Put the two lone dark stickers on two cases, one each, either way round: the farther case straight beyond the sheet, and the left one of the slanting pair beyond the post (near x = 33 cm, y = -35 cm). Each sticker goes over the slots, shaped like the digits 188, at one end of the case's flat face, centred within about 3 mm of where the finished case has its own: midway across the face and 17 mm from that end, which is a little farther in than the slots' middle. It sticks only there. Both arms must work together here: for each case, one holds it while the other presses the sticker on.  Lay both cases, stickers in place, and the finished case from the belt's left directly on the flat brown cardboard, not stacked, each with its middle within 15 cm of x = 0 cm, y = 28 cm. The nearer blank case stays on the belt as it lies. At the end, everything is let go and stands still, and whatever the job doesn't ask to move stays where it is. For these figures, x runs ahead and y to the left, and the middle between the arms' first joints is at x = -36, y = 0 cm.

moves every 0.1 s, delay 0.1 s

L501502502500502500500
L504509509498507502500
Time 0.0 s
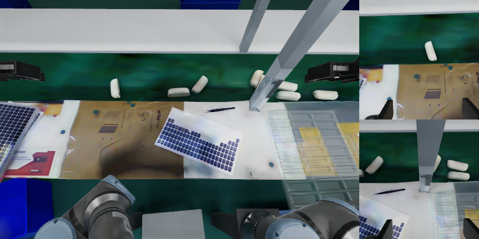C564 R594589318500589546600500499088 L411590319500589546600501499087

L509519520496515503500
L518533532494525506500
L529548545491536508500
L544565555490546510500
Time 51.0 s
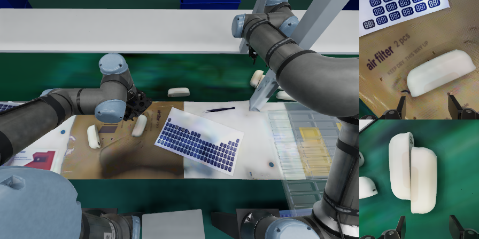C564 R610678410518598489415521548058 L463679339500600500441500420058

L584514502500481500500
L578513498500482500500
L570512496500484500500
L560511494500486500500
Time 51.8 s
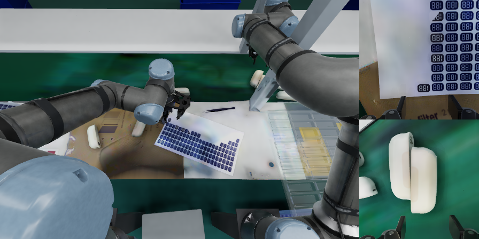C564 R610678410518598489415521548058 L493684338500600500462499408058

L507502499
L504501500
L502500500
hold
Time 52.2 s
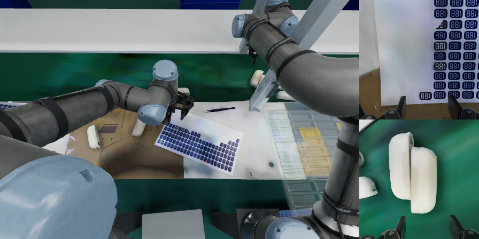C564 R610678410518598489415521548058 L495684338500600499463499407058

hold
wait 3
R501506500 L500502500500501500470
R503512499 L500504500500501500470
R505518499500501500500 L499506500500502500470
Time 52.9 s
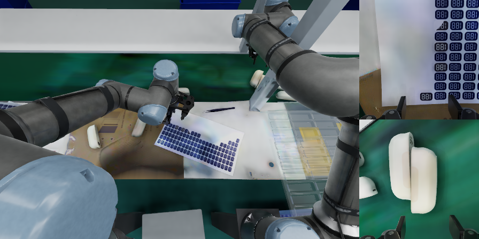C564 R610678410518598489415521548058 L495684338500600500463500407058

R506523498 L499507499
R506526497 L499507499500502500485
R506526497500502500500 L499508498
R504527498 L499508499
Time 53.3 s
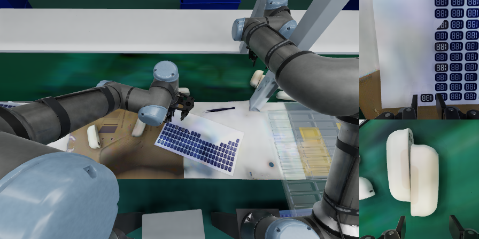C564 R611682410518598490415521548058 L495686338500600500462500408028

R503526498 L499508499500502500500
R502522499 L499506499
R498519500499499500500 L498506499
R495517501499497501500 L498506499
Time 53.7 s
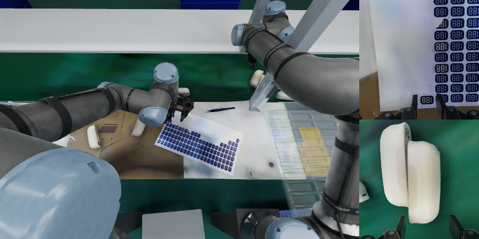C564 R612687410518598490416521549058 L495687338500600500461500408028

R494515501499496501500 L498505499
R491511502499494502500 L499505499
R489508502499493502500 L499505499
R488506503498493502500 L499505499
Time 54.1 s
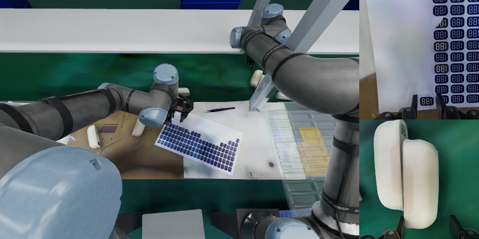C564 R610690410517598490414520546058 L495688338500600500460500408028

R488504503498493502500 L499505499
R489503503498493502500 L499504499
R490502503498493501500 L499504499
R491502503499494501500 L499504499
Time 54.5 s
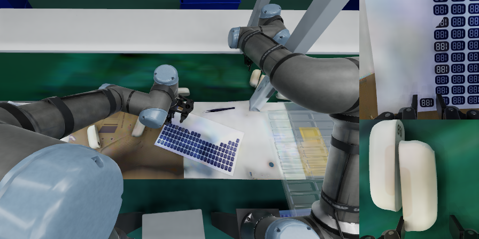C564 R608691411516598489411519541058 L495689338500600500460500408028

R491502503499494501500 L499503499
R492502503499495501500 L499503499
R492502502499495501500 L499503499
R493502502499496501500 L499503499
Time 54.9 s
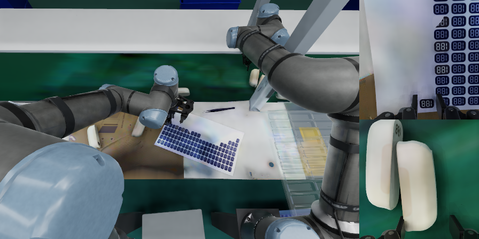C564 R606691412516598489409519537058 L495690338500600500460500408028

R494502501499497501500 L499503500
R495502501499497501500 L499502500
R495502501499497501500
R495503501499497501500
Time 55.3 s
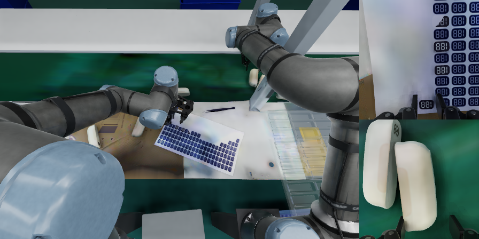C564 R604691412516598489408518534058 L495690338500600500460500408028

R495503501499497501500 L499501500
R495503501
R495502501499497501500 L500501500
R495502501 L500501500
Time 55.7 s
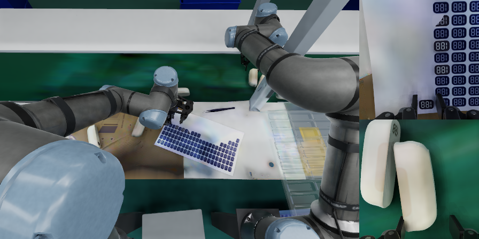C564 R603691412515598489407518532058 L495691338500600500460500408028

R495502501
R495502501499497501500 L500501500
R496502501
R496502501 L500501500
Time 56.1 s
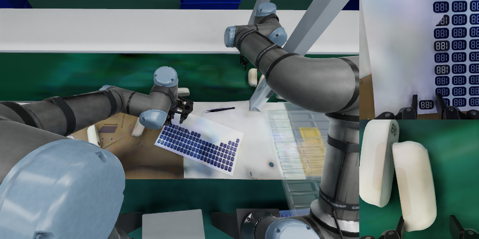C564 R602691413515598489406517530058 L495691338500600500460500408028

R497502501
R498502501
R498502500
R499502500
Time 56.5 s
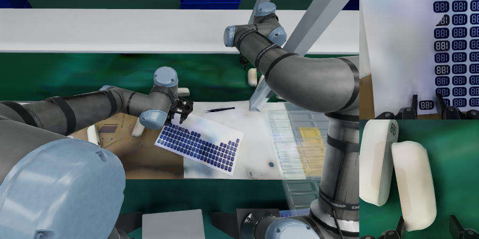C564 R602691413514598489406517529058 L495691338500600500460500408028

R499502500
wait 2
L500500500500501500487
L500500500500501500487
L500500500500501500487
